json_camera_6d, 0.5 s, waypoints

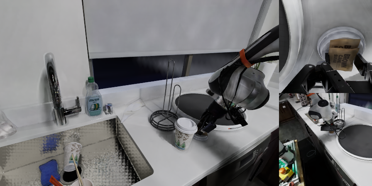R 298 182 674, -40 78 48, -30 38 -87, 46. Camera 462, 4 -91 -41
{"arm": {"position": [0.298, 0.182, 0.674], "rotation": [0.869, 0.489, -0.078, -0.295, 0.385, -0.874], "gripper": 0.046}}

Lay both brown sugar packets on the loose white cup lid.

{"arm": {"position": [0.296, 0.181, 0.674], "rotation": [0.870, 0.486, -0.077, -0.291, 0.383, -0.877], "gripper": 0.066}}
